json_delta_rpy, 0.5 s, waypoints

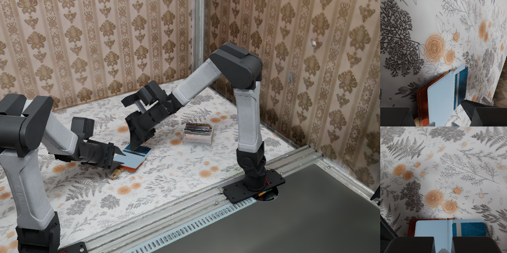R 310 -33 42, 43 61 -67, 63 -73 -26, 0. L 270 20 43, 49 -59 -65, 42 -49 76, 23. Camera -630 252 762, 74 -39 -55, -47 -88 0

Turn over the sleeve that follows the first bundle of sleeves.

{"right": {"position": {"x": 3.7, "y": -2.2, "z": -16.8}, "rotation": {"roll": -1.1, "pitch": 1.2, "yaw": -0.5}}, "left": {"position": {"x": -1.7, "y": 3.4, "z": -4.2}, "rotation": {"roll": 0.6, "pitch": 0.3, "yaw": -0.1}, "grip": 0.33}}
